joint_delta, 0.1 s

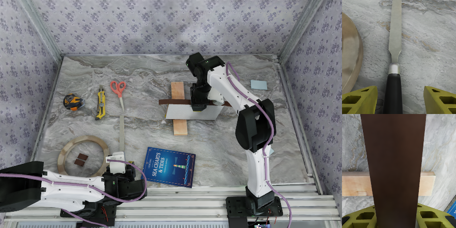R joints 25 121 111 -75 -6 114, 376 -99 126, 1 12 -99, -100 -4 -2, 22. L joints -82 66 15 -31 -52 -84, 153 191 42, 79 5 -61, 11 -99 6, 44. Camera -144 3 971, 49 0 -87, 0 -100 0

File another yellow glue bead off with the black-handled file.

R501509506494502499478 L519536481578508541501
